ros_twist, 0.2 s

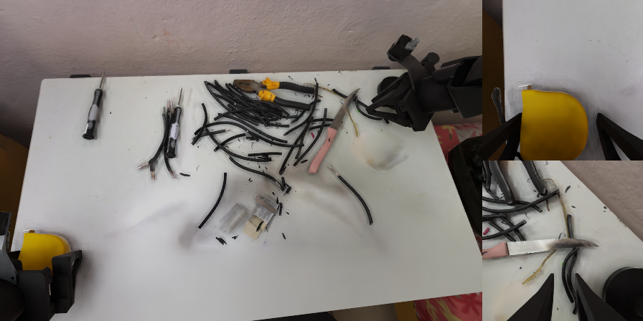R 578 -238 37, 33 37 -87, 74 -67 0, 22. L 359 313 14, 50 -5 -86, -8 -100 1, 78. Camera 329 79 459, 34 -12 -93, -9 -99 10

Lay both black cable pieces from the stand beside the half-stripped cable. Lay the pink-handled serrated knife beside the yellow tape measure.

right_twist: {linear: {x: -0.013, y: -0.014, z: -0.002}, angular: {x: 0.01, y: 0.01, z: 0.26}}
right_gripper: {position: 0.022}
left_twist: {linear: {x: 0.026, y: 0.002, z: 0.087}, angular: {x: 0.00, y: 0.00, z: 0.00}}
left_gripper: {position: 0.080}
